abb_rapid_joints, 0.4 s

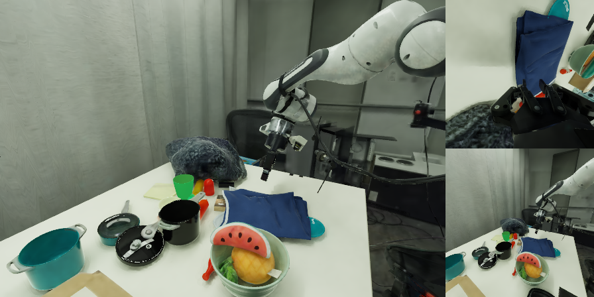R joints -24 45 -11 -81 38 107 -63, 627 -252 88, 8 52 -85, -26 84 48, 40. Camera 376 442 449, 50 -80 -32, -85 -53 -1
MoveAbsJ [-23.6,44.7,-10.8,-81.3,38.4,107.2,-63.3], vmax, fine, tool0;
g_MoveTo 40.3;

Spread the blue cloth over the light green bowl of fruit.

MoveAbsJ [-25.4,48.0,-10.0,-76.4,39.2,104.6,-64.1], vmax, fine, tool0;
g_MoveTo 39.6;
